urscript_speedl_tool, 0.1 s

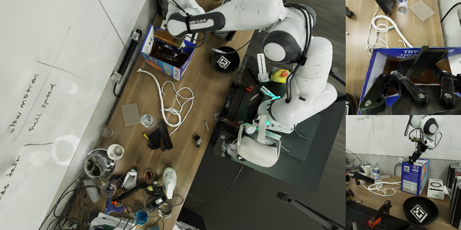R -29 1181 415, -20 86 -48, -91 3 42, 70. Camera 1407, 0 100 8, 100 0 0

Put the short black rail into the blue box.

speedl(in_tool([-0.079, 0.002, 0.109, -0.03, -0.26, -0.02]), a=5)
rq_move(168)
